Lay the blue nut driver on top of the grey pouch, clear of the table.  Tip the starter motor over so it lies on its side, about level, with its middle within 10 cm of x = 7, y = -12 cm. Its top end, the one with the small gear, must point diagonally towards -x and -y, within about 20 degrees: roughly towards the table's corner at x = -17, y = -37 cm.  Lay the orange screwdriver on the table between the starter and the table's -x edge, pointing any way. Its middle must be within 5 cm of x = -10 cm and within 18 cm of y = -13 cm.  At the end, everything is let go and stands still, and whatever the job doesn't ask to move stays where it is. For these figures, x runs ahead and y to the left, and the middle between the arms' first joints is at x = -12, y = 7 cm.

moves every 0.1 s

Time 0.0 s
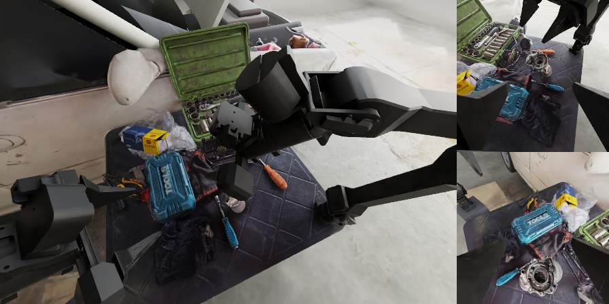C557 R492580298427567512515499599086 L472575268557564552567501426086

R509513508498505495500
R534544527492518483500
R570575544484534470500
R602589543479545462500
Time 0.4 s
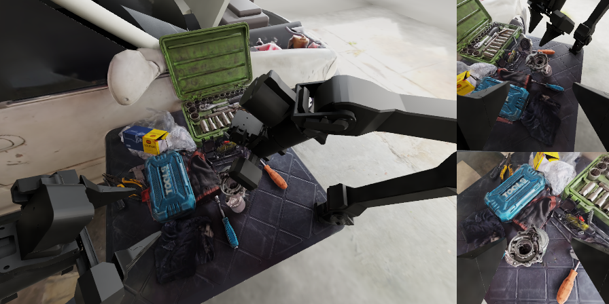C557 R513600309454587520546504589086 L472575268557564552567501426086

R616580524478548461500
R605559504481543466500
R569532495488528478500
R528511496495511491500
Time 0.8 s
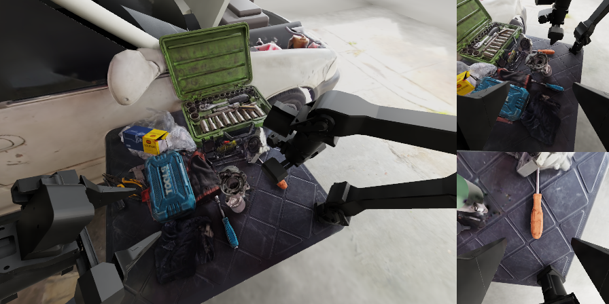C557 R550619310501599510583494555086 L472575268557564552567501426086

R505502499
hold
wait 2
R498510502
R497531507
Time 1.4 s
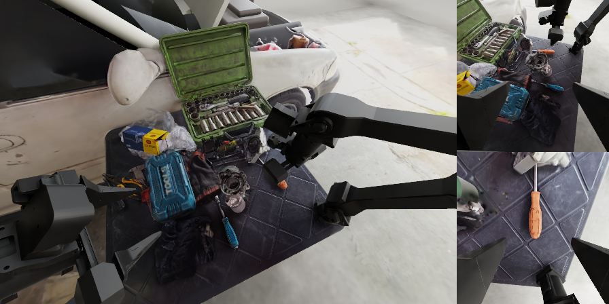C557 R551622311501599510583493555086 L472575268557564552567501426086

R498549508
R500543505
R501521502
R500505500
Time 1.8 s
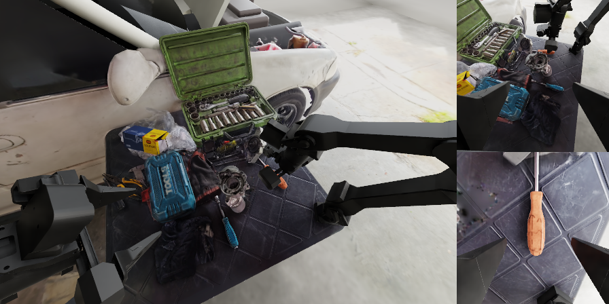C557 R551635312501599510583493555086 L472575268557564552567501426086

hold
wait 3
L501501500
L503502500501503503500
L506505502502505506500
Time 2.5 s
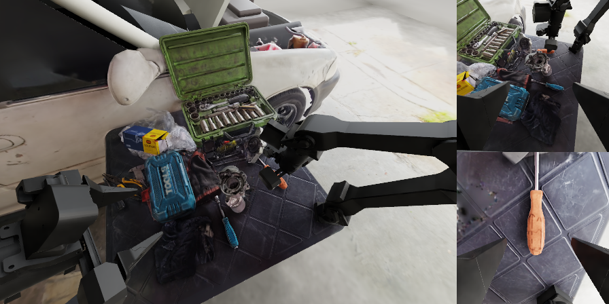C557 R551635312501599510583493555086 L472575268556565551566503425086

L509507503503508508500
L512509504503510510500
L514512504504512512500
L516515504504515514500
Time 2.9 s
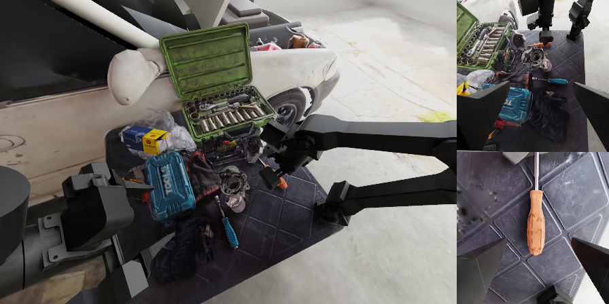C557 R551635312501599510583493555086 L477580269554571546552515416086

L518518505505518516500
L519519505505519516500
L520522504505521517500
L522524503505523517500
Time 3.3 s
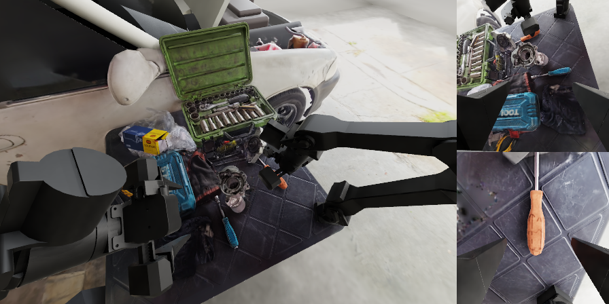C557 R551635312501599510583493555086 L484589270548580536521529407086

L522527503504524517500
L522528502504525517500
L521530501504526516500
L520532500503527515500
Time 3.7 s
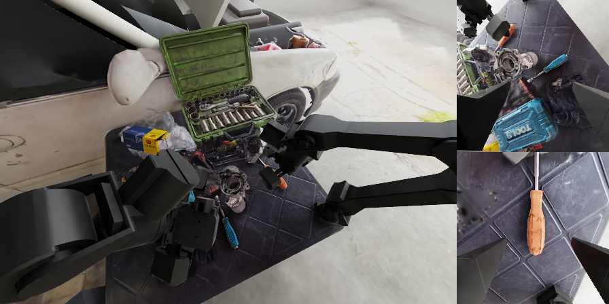C557 R551635312501599510583493555086 L492602270540589524480534408086

L519533500502528514500
L518533499502527514500
L517533498502527512500
L515532496501526511500
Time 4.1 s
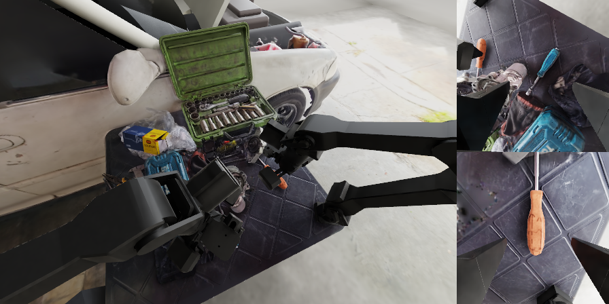C557 R551635312501599510583493555086 L498616268530595512441529424086

L513532496500524510500
L511530496499522509500
L510527495499521507500
L508524495499519506500
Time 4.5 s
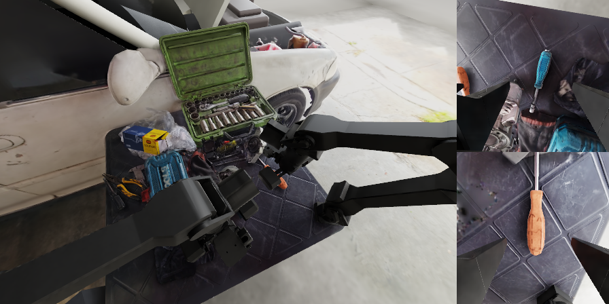C557 R551635312501599510583493555086 L501628266521598503418519446086

L507520496499516505500
L505517497499512504500
L503512498499509503500
L502506498500505501500
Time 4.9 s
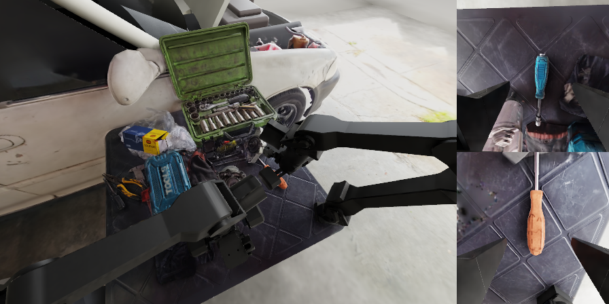C557 R551635312501599510583493555086 L502634265516599498410514460086

L501502499
hold
hold
hold
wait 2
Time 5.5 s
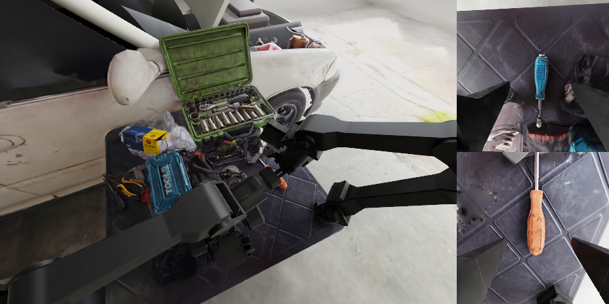C557 R551635312501599510583493555086 L502634265517599498409514461086

R500504500500500500467 L501505499500500500461
R499507500500499500467 L502510499500499500461
R499509501500499500482 L502513499500499501476
R500510501 L502513499
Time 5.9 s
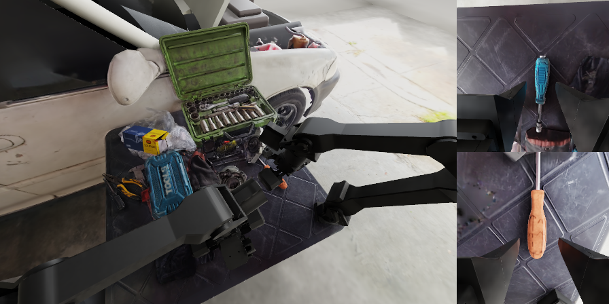C557 R550638313501599510583493556054 L503638264516599498410514460045

R500510501 L502513499500500500507
R500510500 L502514500
R500510500 L501513500
R500510501 L501514500
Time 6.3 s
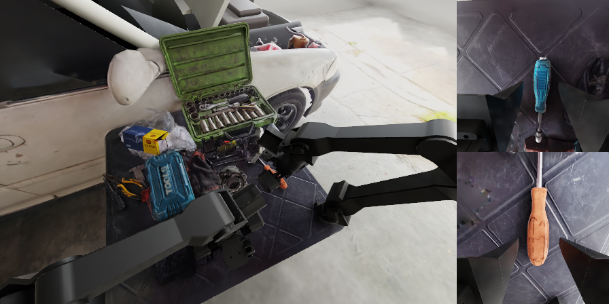C557 R550642313501599510583493556054 L503643264516599498410514460048

R500509501 L501513500
R501509500 L501512499
R501507500500500500489 L500509499499500500489
R500505500500500500489 L500507500499500500489
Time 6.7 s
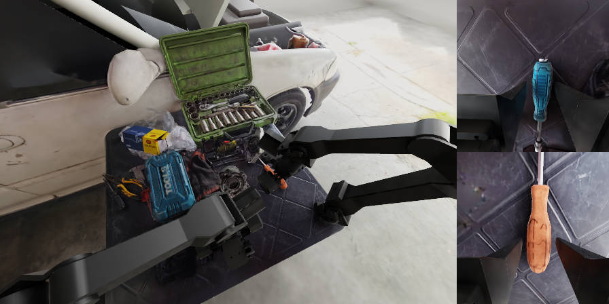C557 R551645313501599510583493556042 L504647264516599498410514460036

R500502500500500500470 L500504501500500500474
R500501500500500500474 L500502500500500500477
R500501500500500500484 L500501499500500500486
R501500500500500499490 L500501500500500500491
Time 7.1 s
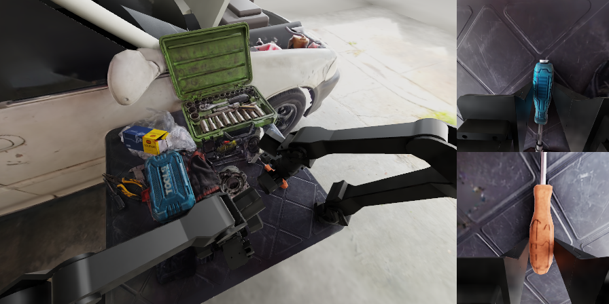C557 R550646313501599510583493556026 L504648264517599498410514460021

R500500500500500500490 L500501500500500500491
R500500500500500500490 L500501500500500500491
R504499495 L501496497
R507498490 L502491494
R505498493 L502492495
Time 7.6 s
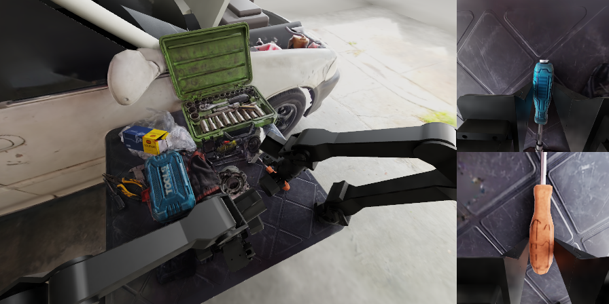C557 R552645310501599510582493556026 L504646262516599497410514460021

R503498496 L500490498
R503499495 L498486499
R504499493 L498484498
R504500494 L499487499
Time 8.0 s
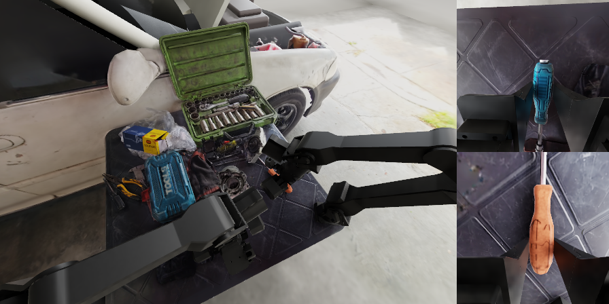C557 R554645308501599510582493556026 L503641262516599497410514460021

R505500493 L499494500
R507500490 L501498500
R505500493
R504499493
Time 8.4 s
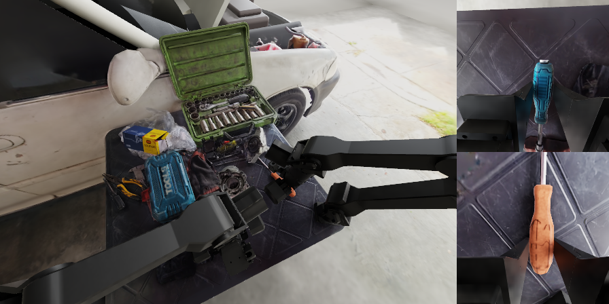C557 R556645305501599510582493556026 L503641262517599498410514460021

R506499491
R504500493
R504500494
R505499493
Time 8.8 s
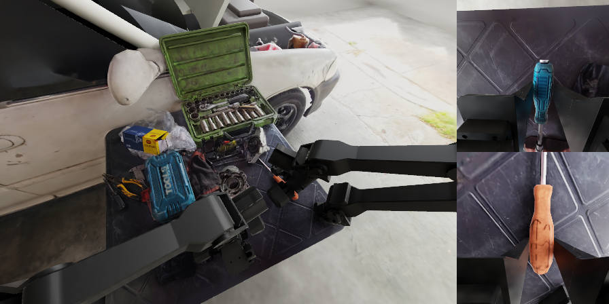C557 R557645302501599510582493556026 L503641262517599498410514460021

R505499493
R502497494
R498495495
R496493495
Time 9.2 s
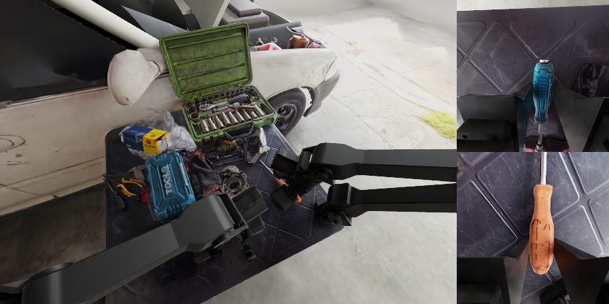C557 R558644299501599510582493556026 L503640262517599498410514460021

R497493496
R498495498
R498496498
R497495498501499501490
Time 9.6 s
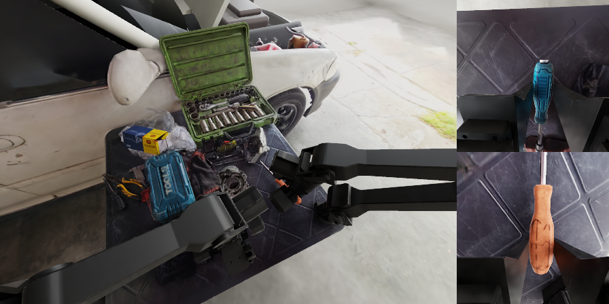C557 R558642298501599510582493556026 L503640262517599498410514460021

R498495498
R498495499
R498495499502500501490
R498495498
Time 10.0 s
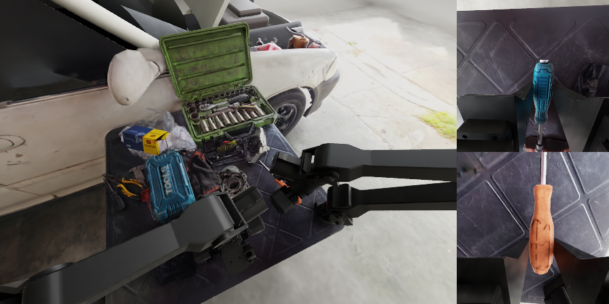C557 R557641297500599512582493557026 L503640262517599498410514460021

R498495498
R498495499501499501490
R498495499
R498496499
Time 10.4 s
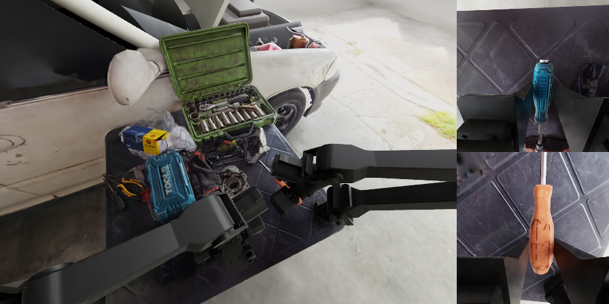C557 R556639296499599513581493558026 L503640262517599498410514460021

R498495498501499501490
R498495498
R498495498
R499497500
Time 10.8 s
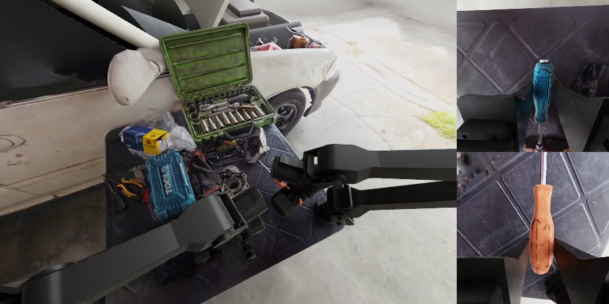C557 R556638295499599514581493558026 L503640262517599498410514460021

R499498500
hold
hold
hold
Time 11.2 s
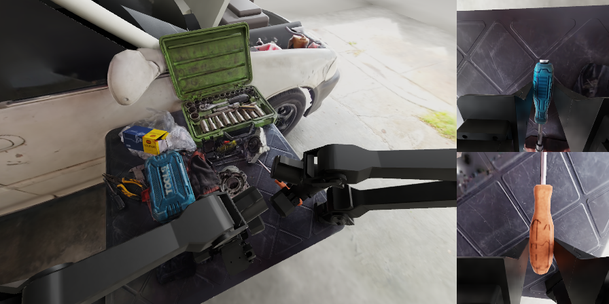C557 R556637295499599514581493558026 L503640262517599498410514460021

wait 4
R499492501504496503490 L490489505500499500490
R496483502508493506490 L479479511
R494475495509488507490 L468470517500498499490
R494472488508485507490 L464468518
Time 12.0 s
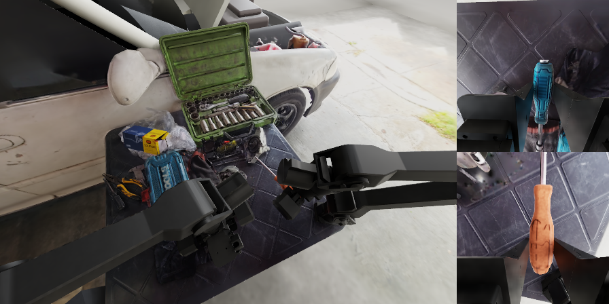C557 R554630295489597523574493567026 L495631267518598498411515458021

R494470479506483506490 L461468518499499498490
R495470473504482504490 L461469516498499498490
R495471467501481502490 L463472515
R496473464500480500490 L465473515498499499490
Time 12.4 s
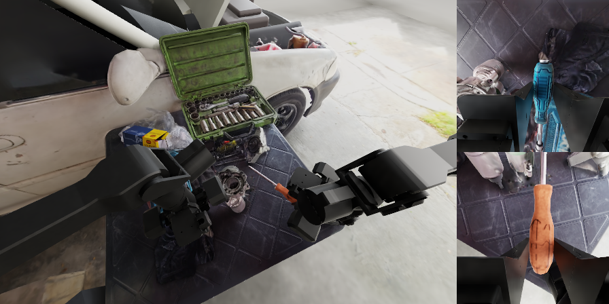C557 R551619286478595524557493582026 L481620273520598497412517456021

R497487472500482499490 L476485510
R497499481500483499490 L487495505499499498490
R498504489500487499490 L495501500
R498506490500489498490 L495500501
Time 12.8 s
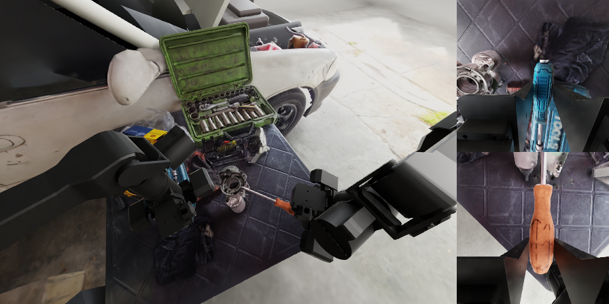C557 R549617278475595518535492593026 L475616276522597496413518455021

R498509490499489497490 L494500502498500500490
R498508490499490498490 L494499502
R498510491499491498490 L494499502
R498511492499492497490 L494499502499500499490
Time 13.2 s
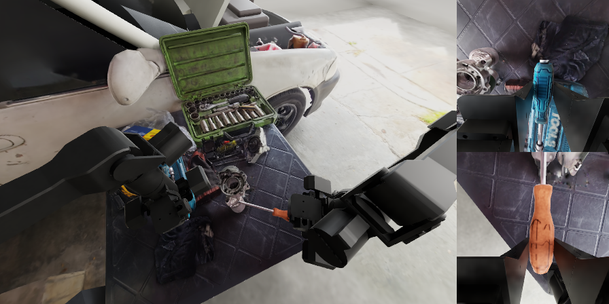C557 R548621274476596513522492597026 L472616277522597494413517454021

R498511493500493497490 L494499502
R498511494500494497490 L494500502
R498513494499495496490 L494499502
R499512494499495496490 L494500502500499499490
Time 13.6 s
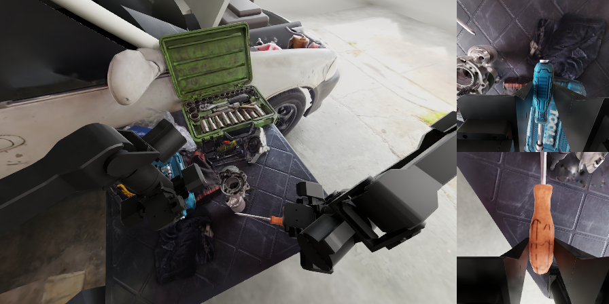C557 R547625272479597510513492599026 L470615278523597494413518454021

R499512495500495497490 L494500501
R499513495500496497490 L494499501
R498512496500497497490 L495499502499500500490
R498512496499497497490 L495500501
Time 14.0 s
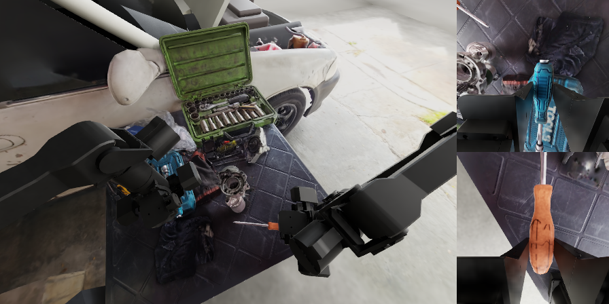C557 R546630270483598509508492599026 L468615279524597494413519453021

R498513496499497496490 L494500501499500499490
R499512496500497497490 L495500501
R499512497500498497490 L494499502
R499514497500498497490 L494499502
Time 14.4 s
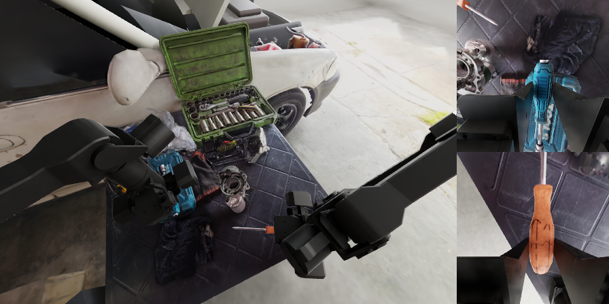C557 R546635269487599508505492600026 L466615279525597493414519453021

R499513497499499497490 L495500502
R499513497500499497490 L495500502499500499490
R499514498500499497490 L494500502
R499513499 L494500501
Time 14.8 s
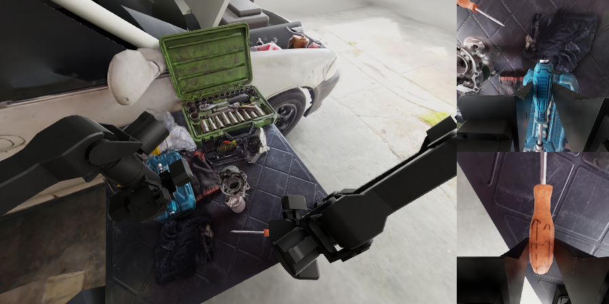C557 R545640268490599508503492600025 L464614280526596492414519453021

R500512499499499498490 L494500502
R500513499 L494500502
R500511499 L494500501499499500490
R500508499 L496500501
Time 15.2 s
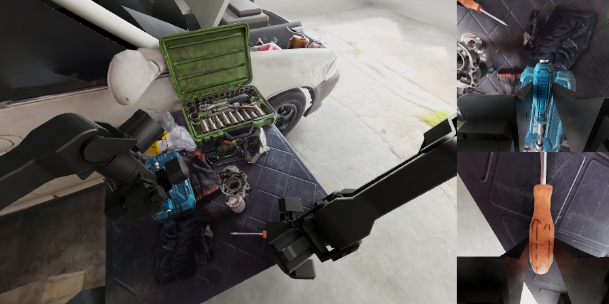C557 R545644268491599507502493600025 L461614281526596492414519452021

R500504500500500499521
R501502500500500499521
R500500499500499499515
hold
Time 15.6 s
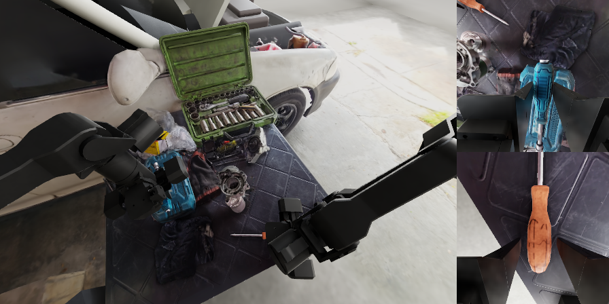C557 R545645268492599507502493600047 L461614281526596492414519452021

hold
hold
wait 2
R501495500
R502488500
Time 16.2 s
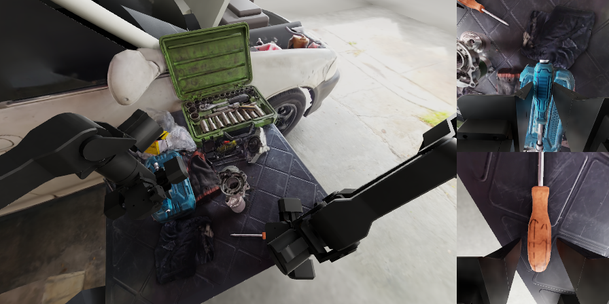C557 R545644268492599507502493600047 L461614281526596492414519452021

R501484499
R501485499
R500487499
R497488502
